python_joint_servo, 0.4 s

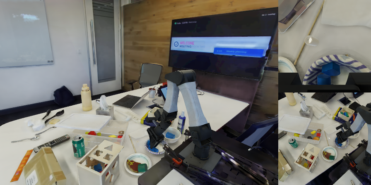R joints -16 123 36 17 -25 -9, 282 -12 32, 41 33 -85, 3 -94 -34, 28. Camera -168 566 649, 68 -66 -33, -69 -73 3
arm.servo_j([-0.281, 2.147, 0.629, 0.293, -0.444, -0.156])
arm.gripper.move(0.028)

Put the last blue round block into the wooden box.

arm.servo_j([-0.289, 2.175, 0.620, 0.325, -0.450, -0.148])
arm.gripper.move(0.012)
